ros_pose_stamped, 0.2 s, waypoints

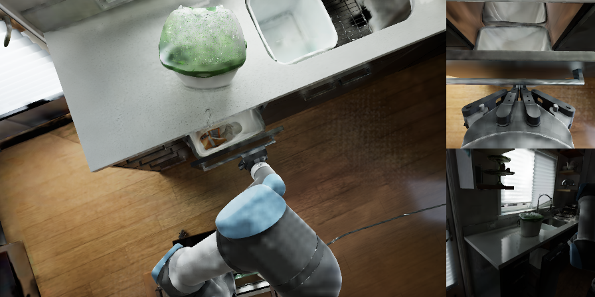R 428 -259 -96, 48 7 -87, 14 -99 0, 1. Camera 360 -129 919, 12 -3 -99, -25 -97 0
pose: {position: {x: 0.4285, y: -0.2594, z: -0.0962}, orientation: {x: -0.965, y: -0.068, z: -0.252, w: 0.020}}
gripper: {position: 0.0009}

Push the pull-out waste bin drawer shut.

pose: {position: {x: 0.4557, y: -0.2553, z: -0.0953}, orientation: {x: -0.962, y: -0.071, z: -0.264, w: 0.020}}
gripper: {position: 0.0000}
